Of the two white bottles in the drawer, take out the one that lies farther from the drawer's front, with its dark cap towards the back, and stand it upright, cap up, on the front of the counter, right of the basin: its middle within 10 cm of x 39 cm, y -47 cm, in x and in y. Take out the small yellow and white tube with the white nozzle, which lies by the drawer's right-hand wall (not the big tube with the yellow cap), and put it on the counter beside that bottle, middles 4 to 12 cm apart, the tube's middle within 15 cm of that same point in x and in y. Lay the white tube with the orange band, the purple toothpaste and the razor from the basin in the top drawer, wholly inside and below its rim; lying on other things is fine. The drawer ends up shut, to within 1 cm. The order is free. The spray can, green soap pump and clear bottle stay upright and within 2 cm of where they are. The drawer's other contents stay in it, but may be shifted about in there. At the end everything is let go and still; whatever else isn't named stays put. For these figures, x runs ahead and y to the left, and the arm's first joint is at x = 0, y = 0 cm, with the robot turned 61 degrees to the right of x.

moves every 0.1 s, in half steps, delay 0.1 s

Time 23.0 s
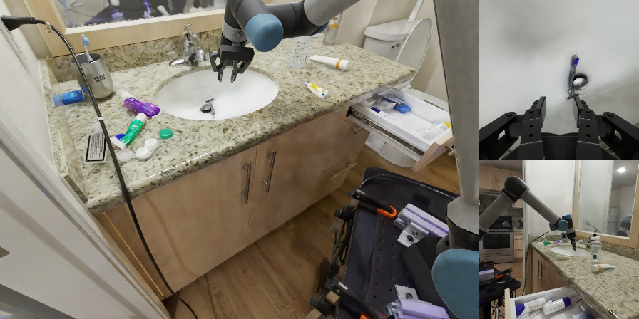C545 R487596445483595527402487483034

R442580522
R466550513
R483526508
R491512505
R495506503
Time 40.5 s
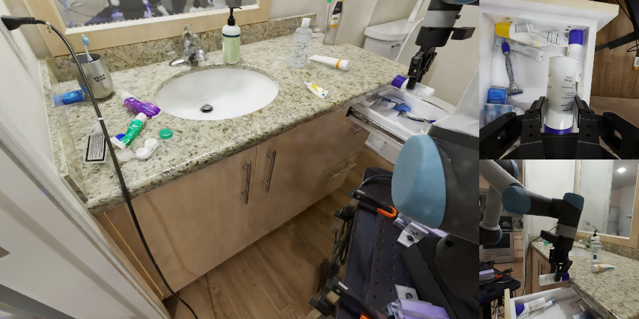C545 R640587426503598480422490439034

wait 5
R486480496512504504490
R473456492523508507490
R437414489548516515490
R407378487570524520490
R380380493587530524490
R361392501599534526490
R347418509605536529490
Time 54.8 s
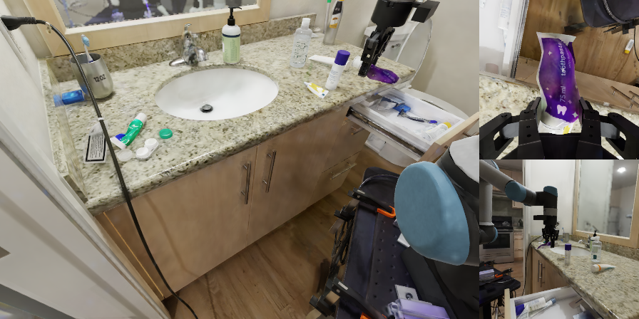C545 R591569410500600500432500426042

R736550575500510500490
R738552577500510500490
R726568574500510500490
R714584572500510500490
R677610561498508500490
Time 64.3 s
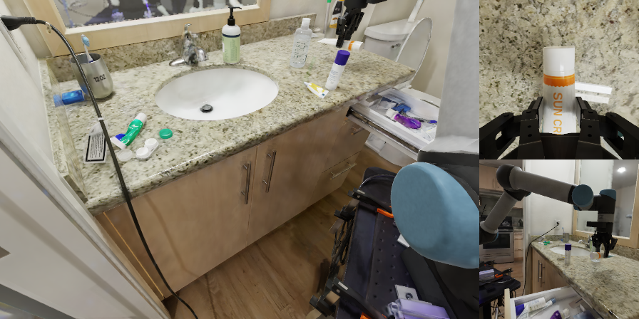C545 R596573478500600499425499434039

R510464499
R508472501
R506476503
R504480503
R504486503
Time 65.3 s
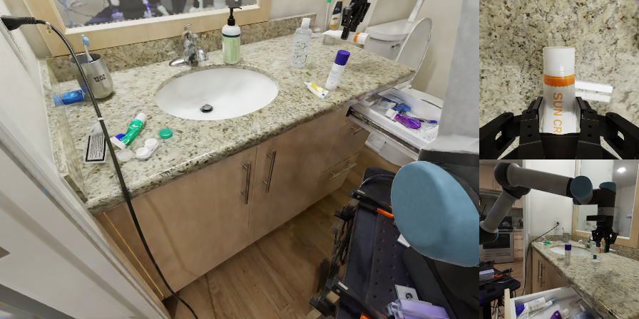C545 R597567478500600500425500434039

R498506500
R498506500
R498506500
R498506500
R498506500
R498506500
R517506476
R535508454500502500490
R569510411500504500490
R600506375500506500490
R622506347500508500490
R637506329500508500490
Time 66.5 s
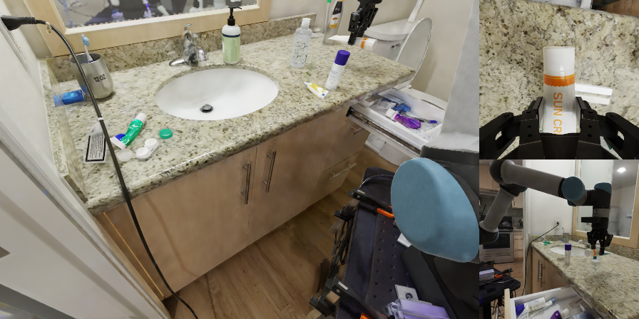C545 R604570469500600499424500435039

R642506320502510500490
R645506314502510500490
R645512312502510500490
R645516312502510500490
R626548336502508500490
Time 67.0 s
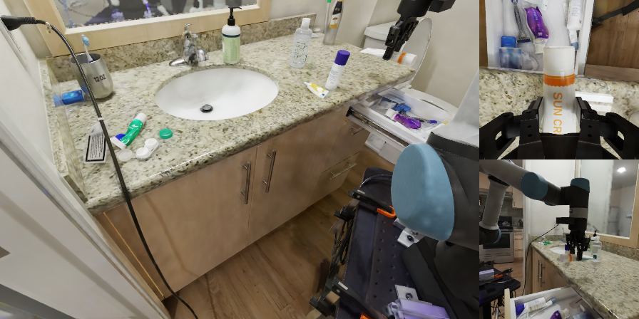C545 R625572443500600499421500439039

R606578361502506500490
R574614403
R547638438
R527656467
R512668484
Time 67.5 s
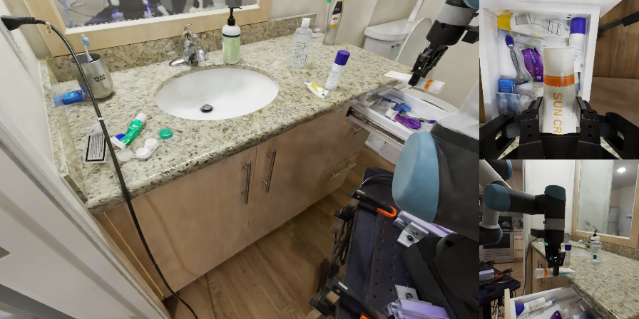C545 R640585424500600500419500441039

R503672496
R497674504
R495650505
R495626507
R495596503
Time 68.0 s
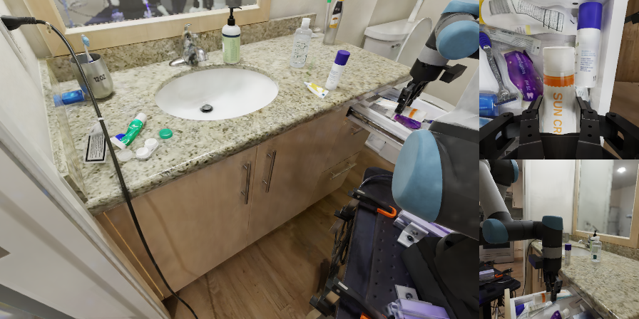C545 R641610424500600500419500441039

R496574501
R496550501
R498530500
R498518500500500500514
R498510500500500500512
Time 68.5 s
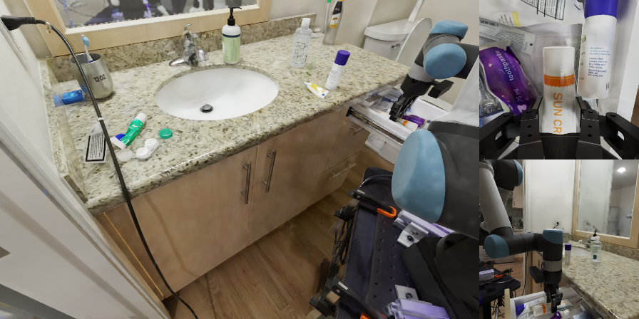C545 R640620424500600500419500441039

R498506500500500500512
R498504500500500500512
R500502498500500500509
hold
hold
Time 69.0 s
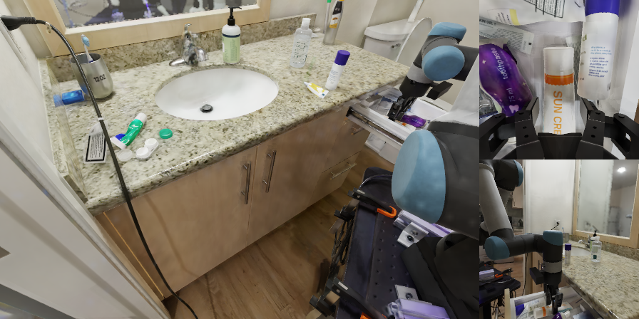C545 R640621424500600500419500441051

hold
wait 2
R500476500
R500452500
R504412499
R506378497
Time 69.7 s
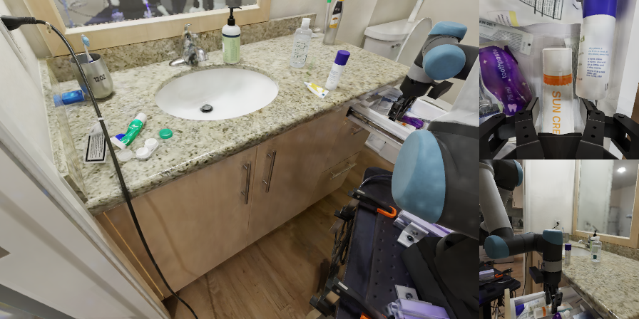C545 R640619424500600500419500441050

R534354476498502498500
R559340456497502495500
R597370425491504493500
R627404399485504490500
R650440379482504487500
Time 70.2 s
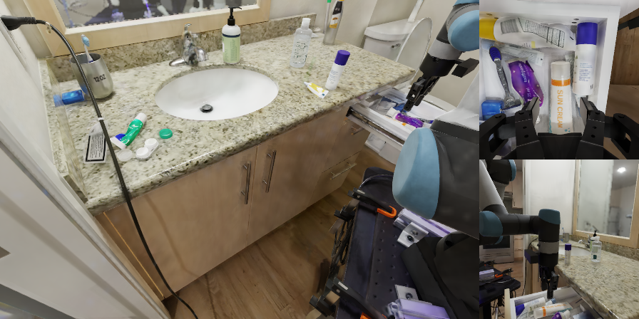C545 R646601419501600498419500442050

R662468367480504485500
R669482362480504485500
R671490358480506485500
R664518363480506485500
R658544368480506485500
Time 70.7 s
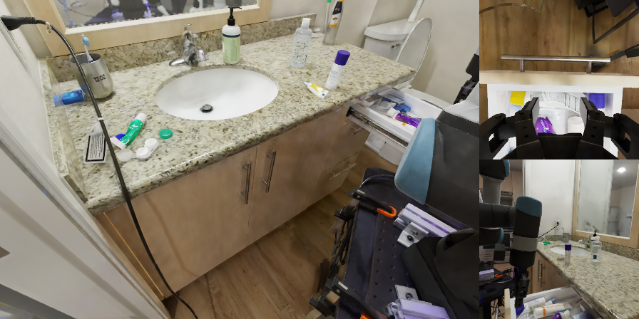C545 R670596400508599488417500444050

R621584402484504488500
R584618431489502492500
R550620460493502495500
R525612481
R511580491
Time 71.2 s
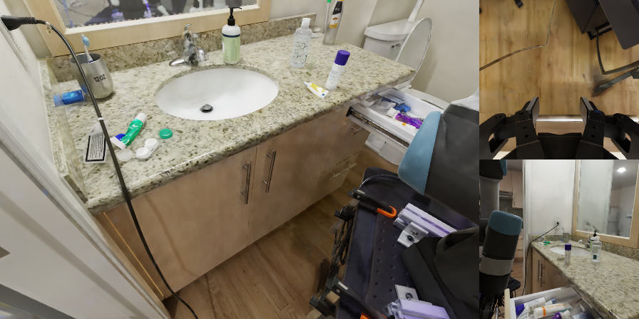C545 R687608386513597480416500445050

R505552497
R502528498
R500514500
R500506500
hold
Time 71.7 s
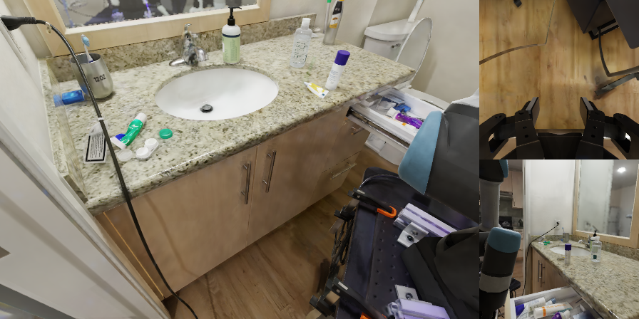C545 R687617385513597479416500446050

R500496500
R500494500
R500494500
R500494500
R500494502
R502494502
R502496502
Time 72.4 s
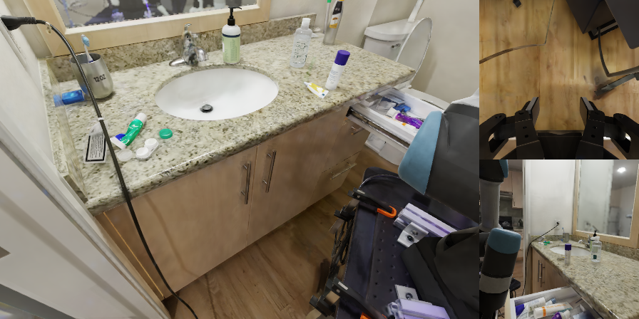C545 R687617385513597479416500446050

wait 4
R494502511
R489504521
R479504531504500503500
R474508539
R457510563513500510500
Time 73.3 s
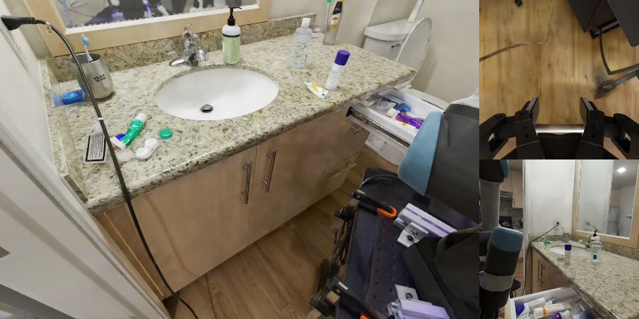C545 R687616387514597480416501446050

R442514585520500515500
R422514614529500520500
R404516636537498525500
R394516653542498530500
R386516664546498533500
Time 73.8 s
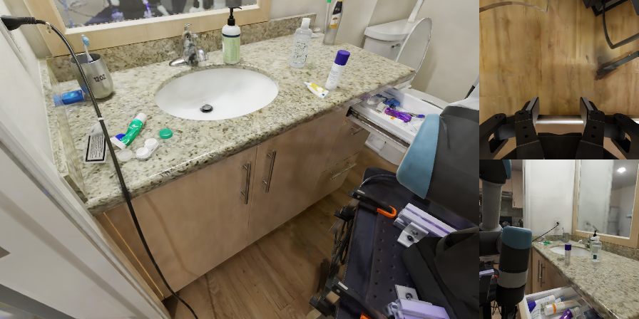C545 R678617401507599492416501446050

R384516668548500533500
R383516672548500533500
R386516668546500533500
R388514664546500533500
R401514644541500528500
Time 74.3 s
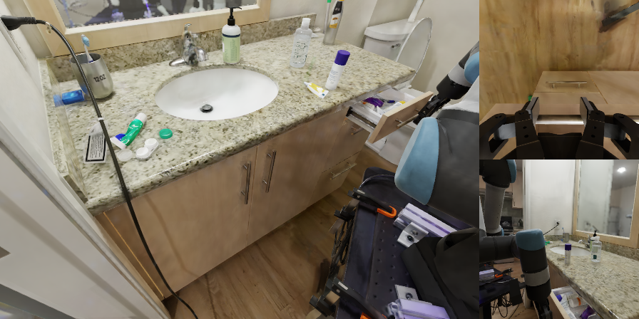C545 R662618426491598516416501446050

R412512625535498525500
R425510605526498518500
R435510590518498513500
R446510571511500508500
R456510556505500505500
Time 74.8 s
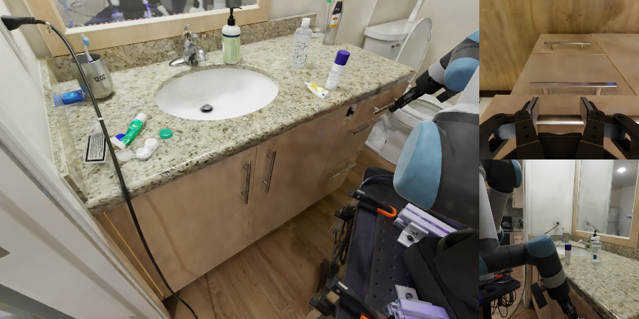C545 R650619445480592533416501446050

R468510538
R477508523
R482506514
R487506508
R489508505
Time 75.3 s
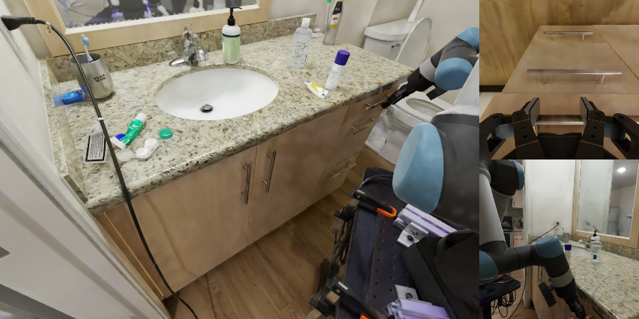C545 R646619450479592534416501446050

R492508503
R494508501
R496506499
R500504498
hold
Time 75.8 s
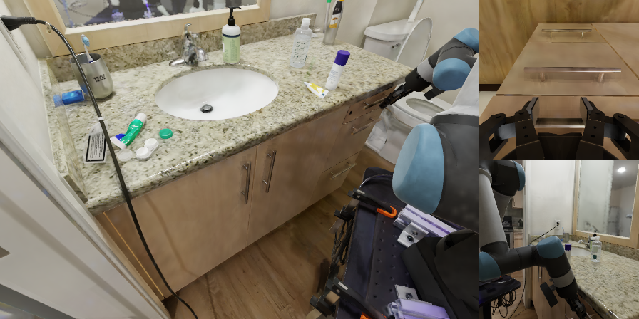C545 R645620451478591534416500446050

hold
hold
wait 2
R515492478500500500535
R526484459500500500535
R542444429500500500535
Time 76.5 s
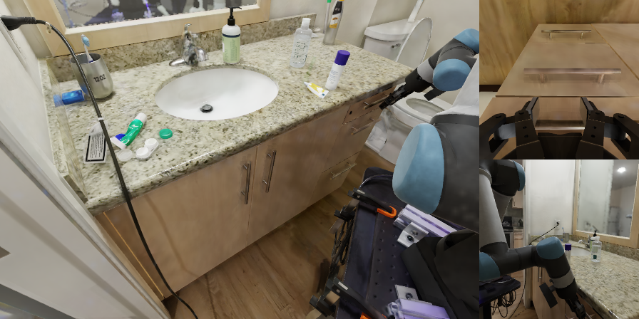C545 R646620450478591534416500446050

R551406408500500500534
R548368404500500500521
R541340405500500500505
R531350422
R521368438
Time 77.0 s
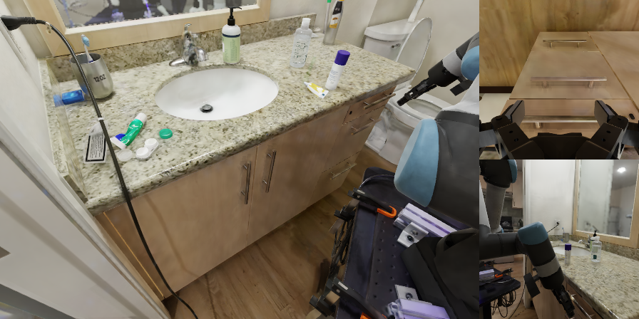C545 R652607438478592534416500446085

R512406459
R506440475
R502466486
R499480492
R499488496
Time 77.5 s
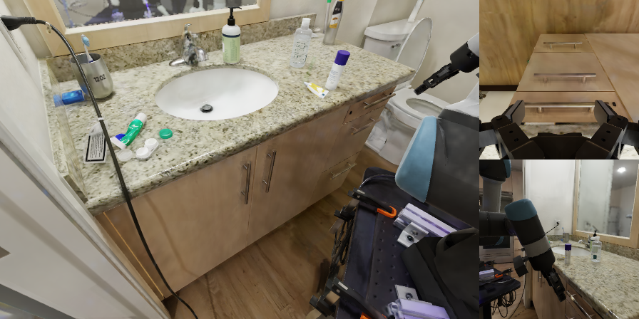C545 R655594432478592534416500446085

R498492498
R498494500
R498496500
hold
hold
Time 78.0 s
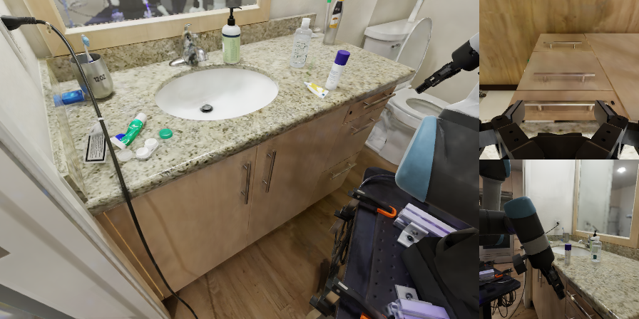C545 R655592431478591534416500446085

hold
hold
hold
hold
hold
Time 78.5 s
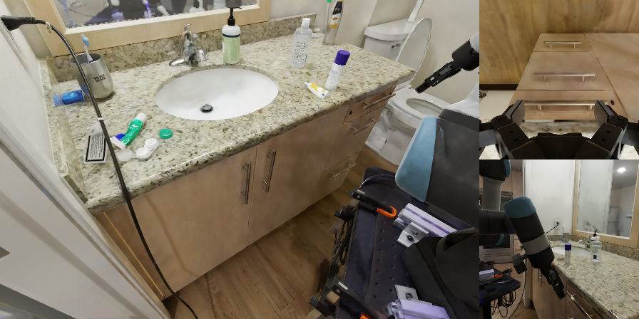C545 R655592431478591534416500446085

hold
hold
hold
hold
hold
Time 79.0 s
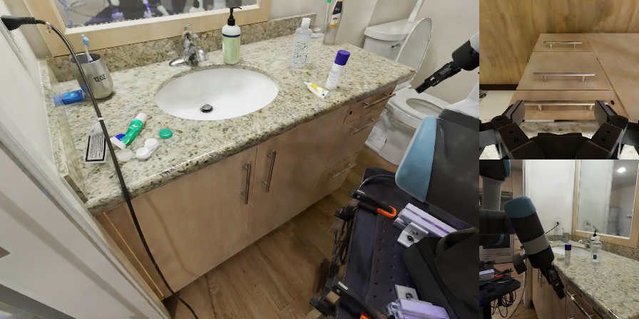C545 R655592431478591534416500446085

hold
hold
hold
hold
hold
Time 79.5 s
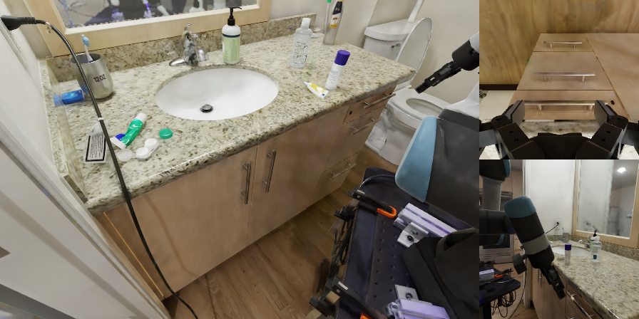C545 R655592431478591534416500446085

done
